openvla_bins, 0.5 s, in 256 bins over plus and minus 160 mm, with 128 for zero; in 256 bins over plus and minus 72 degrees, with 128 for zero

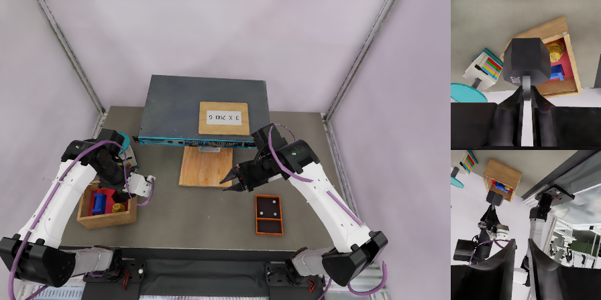R 4 101 728, -60 39 70, 35 91 -21, 18. L -350 112 829, 9 46 88, -27 87 -42, 9. Camera 964, 3 -57 -82

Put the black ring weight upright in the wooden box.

128 128 128 128 128 128 52 108 130 158 123 111 140 0
